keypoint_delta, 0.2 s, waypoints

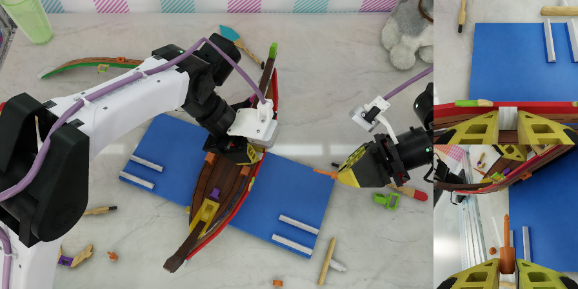R 198 575 240, -85 49 -17, 28 71 65, 11. L 55 619 304, 63 72 -28, -41 0 -91, 14. Camera 714, -2 89 46, 100 2 0

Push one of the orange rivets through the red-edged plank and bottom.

R500500500503508507497493493 L500499500505500514494500489
